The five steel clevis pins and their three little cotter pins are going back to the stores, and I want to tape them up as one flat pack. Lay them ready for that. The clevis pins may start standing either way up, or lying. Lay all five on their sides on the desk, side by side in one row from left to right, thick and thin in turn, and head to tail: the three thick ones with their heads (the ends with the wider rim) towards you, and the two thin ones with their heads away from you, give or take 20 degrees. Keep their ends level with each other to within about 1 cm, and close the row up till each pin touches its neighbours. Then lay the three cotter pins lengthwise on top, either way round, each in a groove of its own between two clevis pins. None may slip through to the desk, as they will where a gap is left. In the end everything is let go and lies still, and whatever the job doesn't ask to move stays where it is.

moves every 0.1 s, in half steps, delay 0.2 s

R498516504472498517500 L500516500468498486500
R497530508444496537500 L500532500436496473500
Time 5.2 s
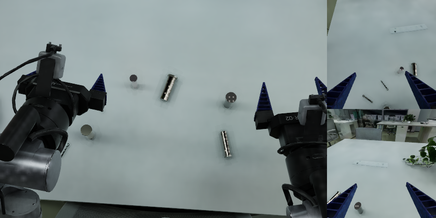C576 R564720321491526596599497510104e582712194 L457724327518559579598499478103e438717227

R502516518439500542500 L495526509426490471500e462440656
R504526518433504542500 L497534504418486468500e395406631
R502530518429510543500 L490540499414480472494
R502530518426516541500 L479548492413476480494
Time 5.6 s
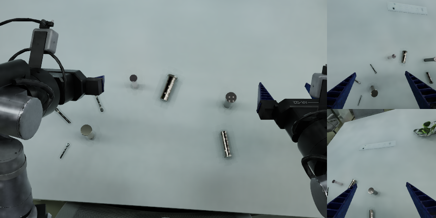C576 R562728321476563574594533503104e590709214 L459731326534586539594466493103e432707249

R498532516428522541492 L488548483415468482488
R495536513428528539492 L483550476416460488490
R489540507428536535488e495440595 L479552458425444497477
R483540506427542533492e492436586 L475554445432430504481e495486507
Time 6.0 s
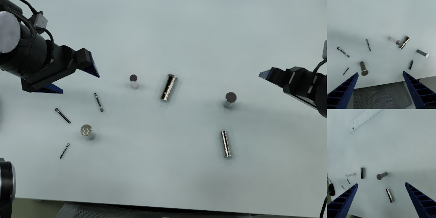C576 R561736324461584538578552465096e591700241 L455741323542590492585463537090e422691265

R486544502432550524485 L470558435447426512470
R477542497438560520488 L469558429456422517478
R469542492447568514479 L492558447475452511486
R467540492455574511485 L513556470490482503495
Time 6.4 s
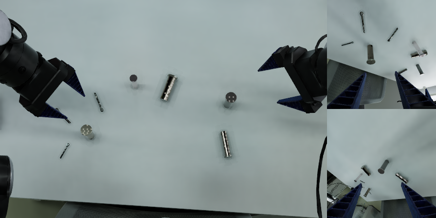C576 R557745324452587511544535417078e588692254 L450753310545587479549496587052e421690265

R465544492459574509478e493530475 L515530488e486504486
R463546492459572509485e493530475 L501510494e475488495
R469550494474542503491 L492504499
R468550498490516501500
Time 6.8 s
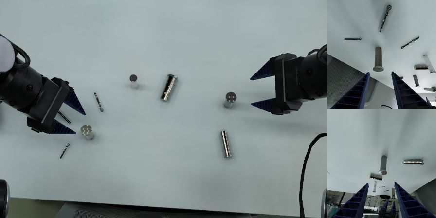C576 R550753323451587509488504401049e584696253 L451760307546586479541500591047e418695259

R484530500496506500500
R496512497 Le490492499
Le490492499
L496500498
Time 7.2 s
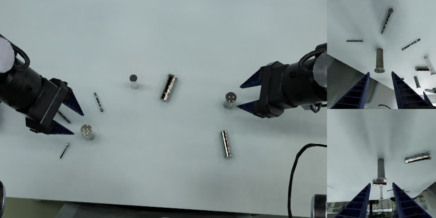C576 R545760323451587509481500402047e581698252 L452760306546586479541500591047e416694259

hold
hold
hold
hold
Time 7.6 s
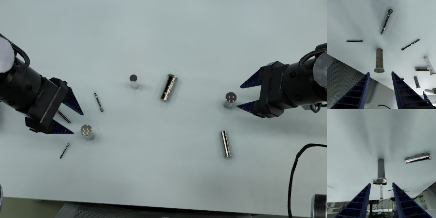C576 R545760323451587509481500402047e581698252 L451760306546586479542500591047e415693259

hold
hold
hold
L503514496
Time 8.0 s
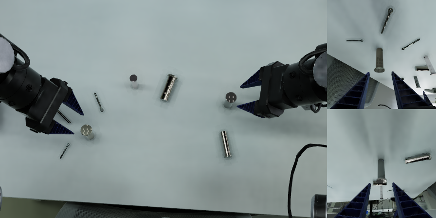C576 R545760323451587509481500402047e581698252 L451760306546586479542500591047e415694259

L507530491
L514538486
L517540488
L517536490e500504496
L517534490e498502496
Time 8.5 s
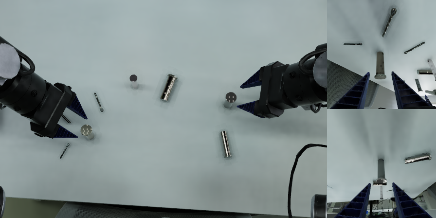C576 R545760323451587509481500402047e581698252 L454767305546587479541500591047e416695258

L507526491
L509514495
L506508497500502500460
L502504498500502502460
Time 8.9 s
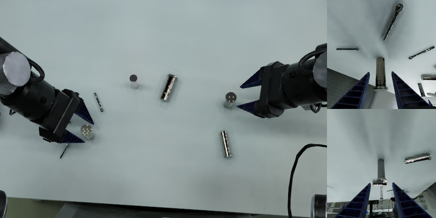C576 R545760323451587509481500402047e581698252 L456771303546587479541500591047e416696257

L518478498514510502469
L536454496529520503482
L560464493549538508482e462510452
L578484493562550513482e472514453
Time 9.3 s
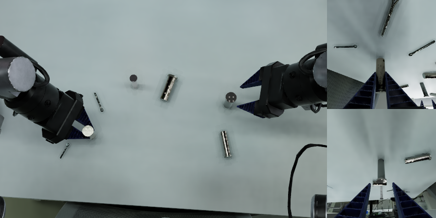C576 R546760323451587509481500402047e581698252 L460768302542589484548493588020e414698253

L590496479561556519490
L589496483561554521490
L595494483557556525490
L590494481554554530490
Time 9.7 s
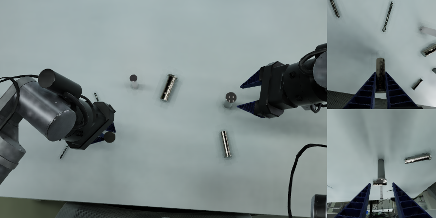C576 R546760323451587509481500402047e581698252 L475766302528595515578469554020e412701246

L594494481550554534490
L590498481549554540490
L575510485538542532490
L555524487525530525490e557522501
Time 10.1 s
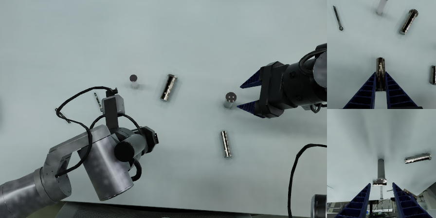C576 R546760323451587509481500402047e581698252 L492766299513589544598481508020e421706247

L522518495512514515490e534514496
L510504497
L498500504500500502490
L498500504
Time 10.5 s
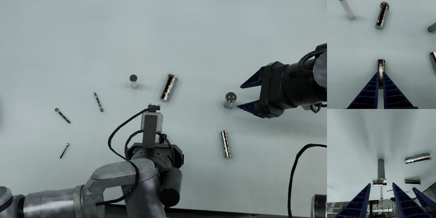C576 R546760323451587509481500402047e581698252 L499769297510585551599492494000e429709248

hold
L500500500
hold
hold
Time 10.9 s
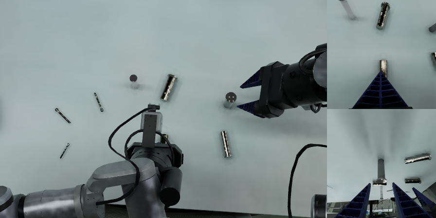C576 R546760323451587509481500402047e581698252 L499769297510585551599492494000e431708251

hold
L503496494473502507524
L508492487447506514524
L513496507453504512532
L506518503459502511518
L498516500477500509509
L498504504e506488515
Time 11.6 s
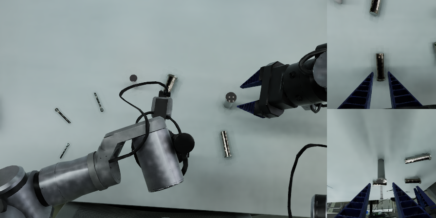C576 R546760323451587509481500402047e581698252 L501771294503599517599499490039e439704258

L500500500e497492508
L496500502
hold
hold
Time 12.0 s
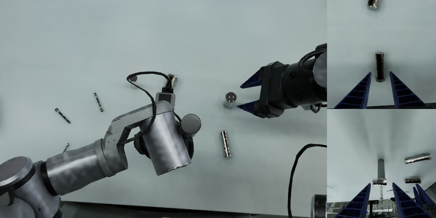C576 R546760323451587509481500402047e581698252 L501771295501599515600500490040e442702261

hold
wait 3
L500512502
L500524504
L498528502
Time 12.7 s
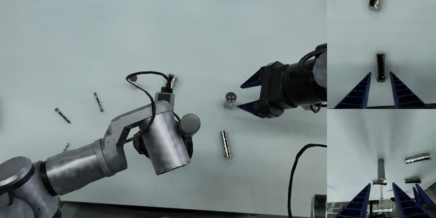C576 R546760323451587509481500402047e581698252 L501772295501599515600500491040e442702261

L500526502e497494506
L500520502e497492508
L499512506
L500506502500500500460
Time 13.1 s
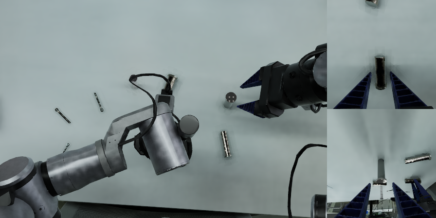C576 R546760323451587509481500402047e581698252 L501777296501599515600500491040e442702261

L502502502500500500460
L502470500500500500476
L500438498500500500482
L498458498504496498482e480480517
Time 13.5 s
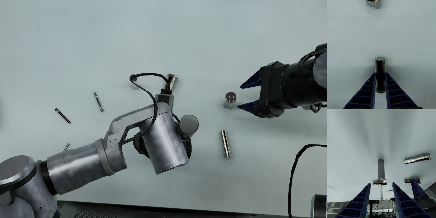C576 R546760323451587509481500402047e581698252 L500777295500599514600501491020e441701262

L491494493502494498481e477488509
L489506493
hold
hold
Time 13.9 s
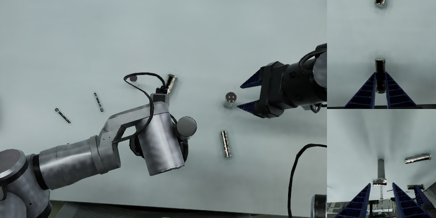C576 R546760323451587509481500402047e581699252 L498772294501599514600500494020e438699264

hold
R500514500 L502510500
R498528500 L504522500
R488538499 L502526500
R480538502 L502526500
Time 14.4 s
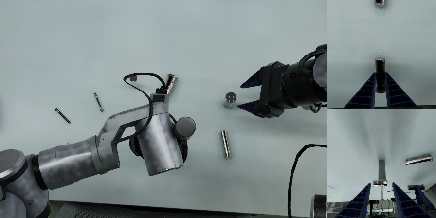C576 R546762323451587510481500402047e580699252 L499774294501599515600500494020e438700263

R476534503 L500518500
R478534503 L500512498
R484524502 L502506500502500500514
R488516501 L500504500502500500512
